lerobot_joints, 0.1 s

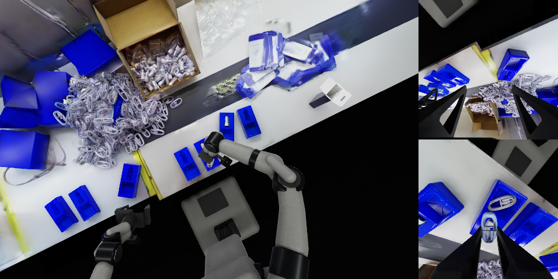R joints -59 33 -71 -80 -87 -66 -22, 419 -132 81, -1 2 -100, -50 86 2, 27. L joints -79 77 -97 -116 -97 -33 -6, 335 254 175, 34 -16 -93, 42 91 0, 89. Camera 380 -109 1079, 10 -5 -99, -44 -90 0
{"right_j1.pos": -59.0, "right_j2.pos": 33.1, "right_j3.pos": -71.1, "right_j4.pos": -79.9, "right_j5.pos": -86.9, "right_j6.pos": -65.7, "right_j7.pos": -21.9, "right_grip.pos": 30, "left_j1.pos": -79.3, "left_j2.pos": 77.5, "left_j3.pos": -97.1, "left_j4.pos": -115.7, "left_j5.pos": -96.8, "left_j6.pos": -33.1, "left_j7.pos": -6.4, "left_grip.pos": 99}

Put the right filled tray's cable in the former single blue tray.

{"right_j1.pos": -59.8, "right_j2.pos": 31.1, "right_j3.pos": -72.7, "right_j4.pos": -81.8, "right_j5.pos": -83.6, "right_j6.pos": -65.5, "right_j7.pos": -26.3, "right_grip.pos": 25, "left_j1.pos": -79.3, "left_j2.pos": 77.5, "left_j3.pos": -97.1, "left_j4.pos": -115.7, "left_j5.pos": -96.8, "left_j6.pos": -33.1, "left_j7.pos": -6.4, "left_grip.pos": 100}
